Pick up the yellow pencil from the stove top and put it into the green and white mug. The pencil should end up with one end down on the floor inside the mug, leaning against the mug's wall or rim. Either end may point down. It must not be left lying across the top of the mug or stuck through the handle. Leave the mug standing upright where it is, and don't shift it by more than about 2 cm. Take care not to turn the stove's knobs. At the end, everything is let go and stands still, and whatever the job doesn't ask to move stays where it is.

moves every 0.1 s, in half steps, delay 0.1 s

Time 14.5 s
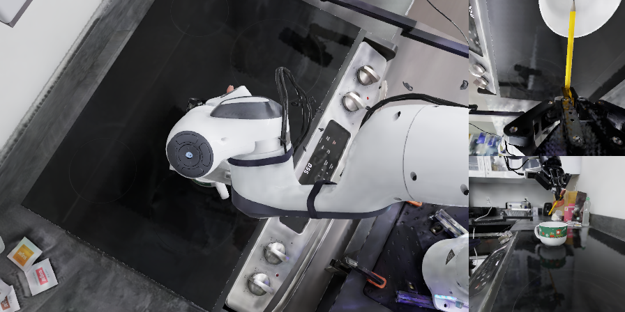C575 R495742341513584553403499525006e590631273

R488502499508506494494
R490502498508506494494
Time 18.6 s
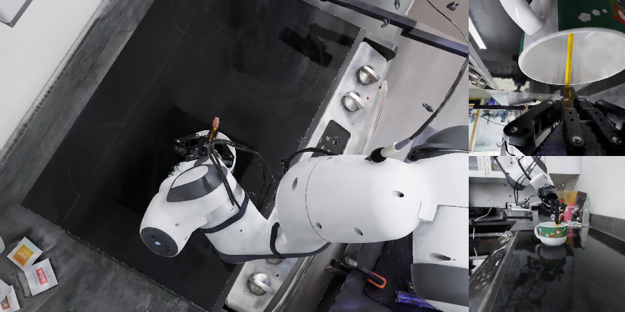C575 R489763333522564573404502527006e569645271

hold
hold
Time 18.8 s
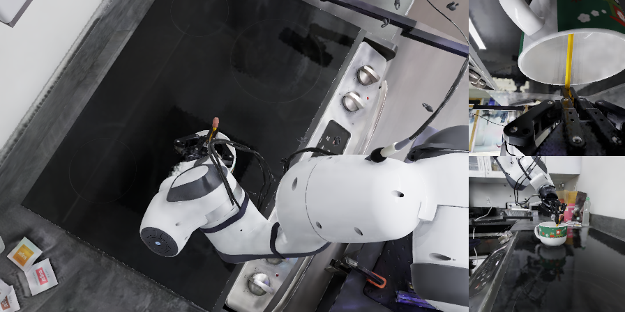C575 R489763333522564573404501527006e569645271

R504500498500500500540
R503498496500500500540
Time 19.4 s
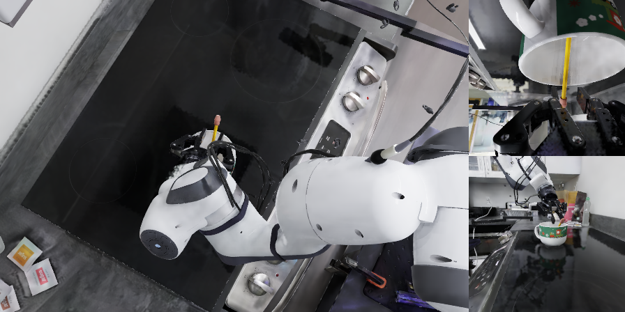C575 R488762331521565573404501526039e569644270

R497384456501502497540
R503372467502502495536
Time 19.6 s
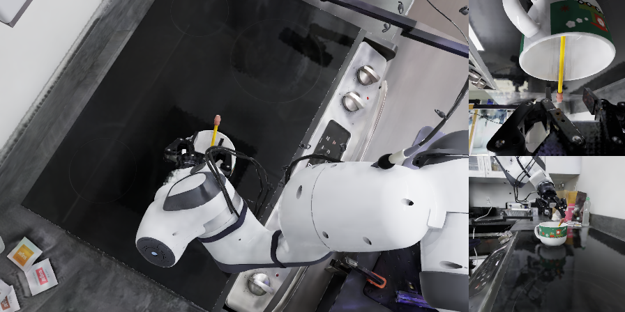C575 R486757327520565573404499526056e571642268

R508402482502502495527
R513436491500504496519
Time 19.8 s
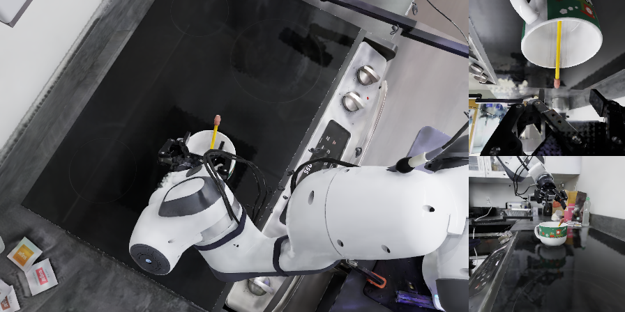C575 R485749325519565574403499526074e574640267

R515468494499504494510
R516486496498504492500
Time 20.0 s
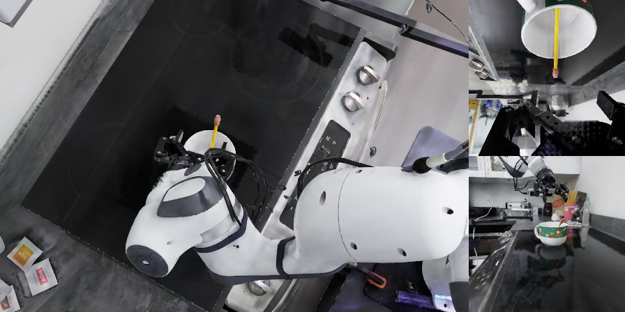C575 R485744325519565574404498526088e576638266

R516492496500502491500
R514490497501502493500
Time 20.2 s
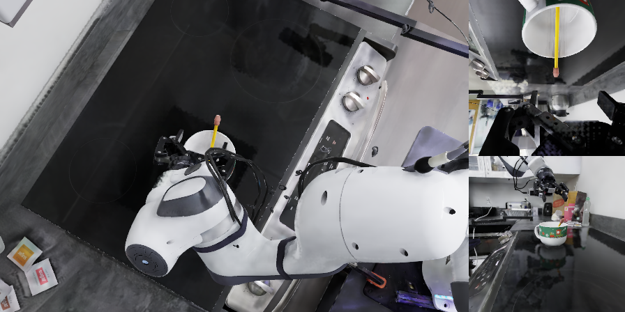C575 R485744325520565574404499527088e576638266

R510492497
R505492497
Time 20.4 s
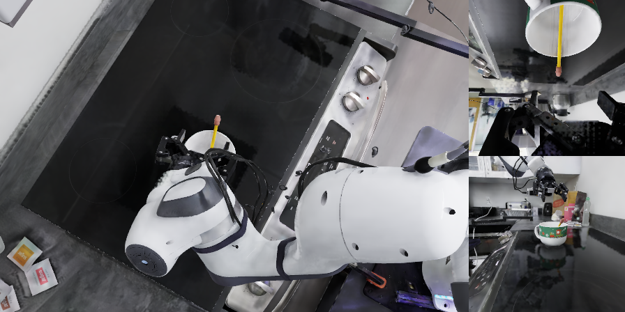C575 R486744325521564574404500527088e576638266

R504492498
R500494500
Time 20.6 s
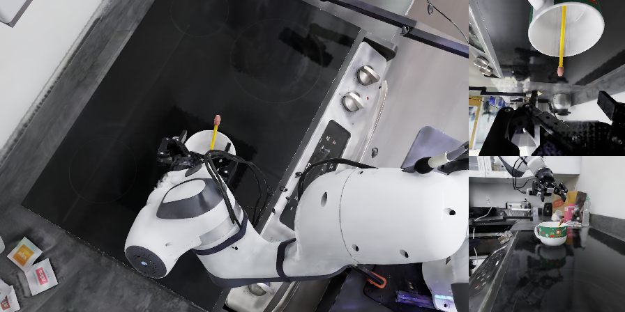C575 R487744324522564574404501527088e577638266

R498494501
R498496501
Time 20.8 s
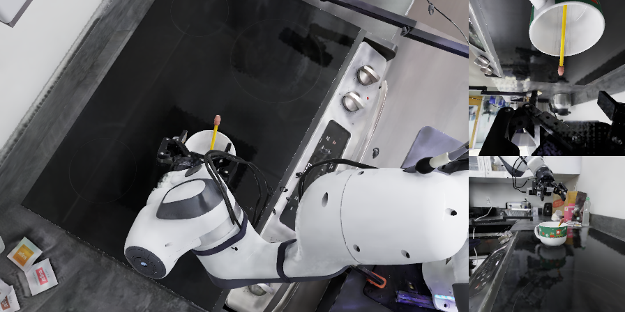C575 R487743324522564574404501527088e577638266

hold
hold
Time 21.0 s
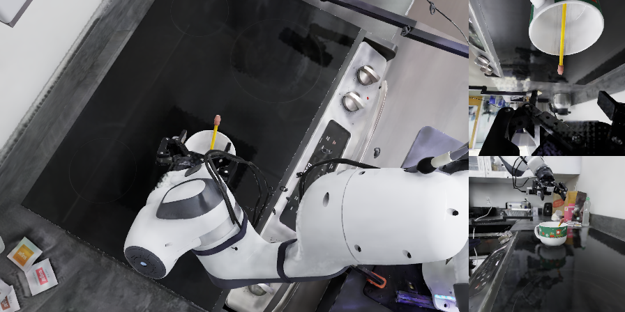C575 R487743324522564574404501527088e577638266

hold
hold
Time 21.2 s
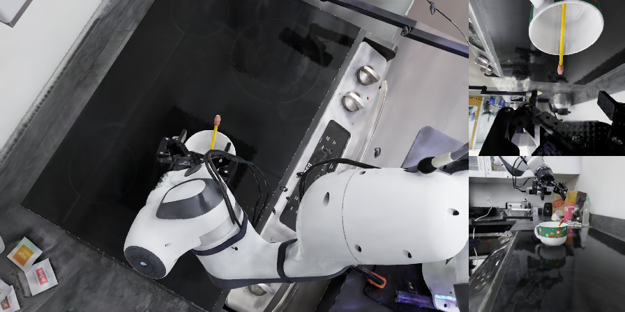C575 R487743324522564574404501527088e577638266

hold
hold
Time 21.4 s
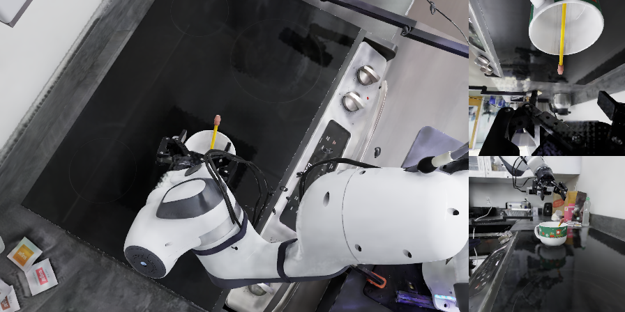C575 R487743324522564574404501527088e577638266

hold
hold
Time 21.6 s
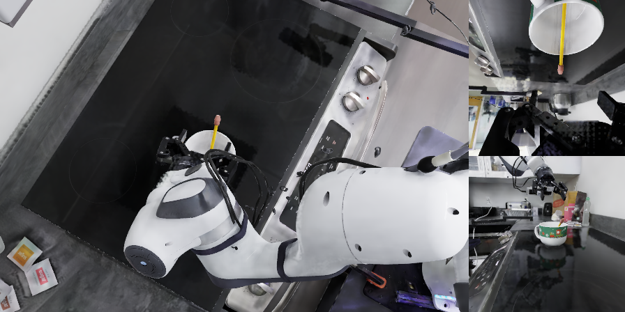C575 R487743324522564574404501527088e577638266

hold
hold
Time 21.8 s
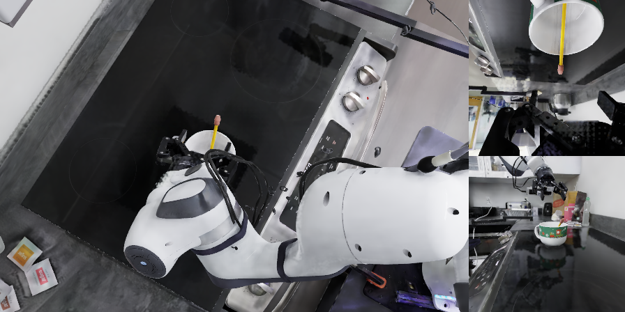C575 R487743324522564574404501527088e577638266

hold
hold
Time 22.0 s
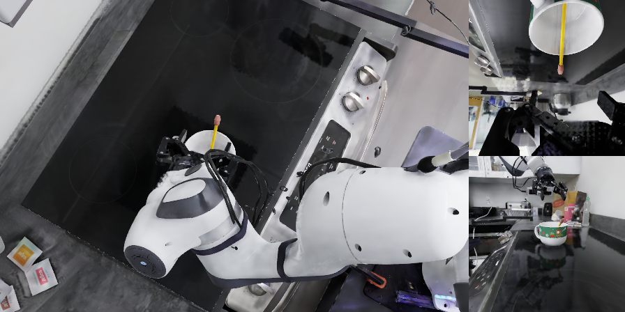C575 R487743324522564574404501527088e577638266

hold
hold
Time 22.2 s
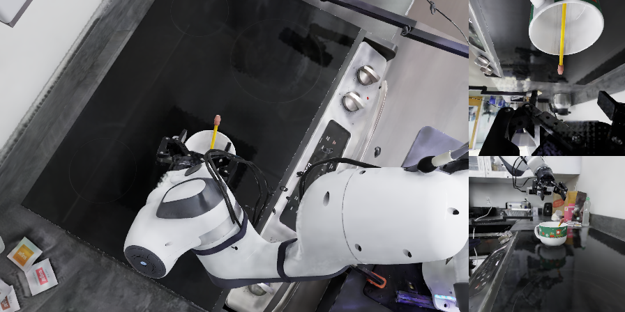C575 R487743324522564574404501527088e577638266

done
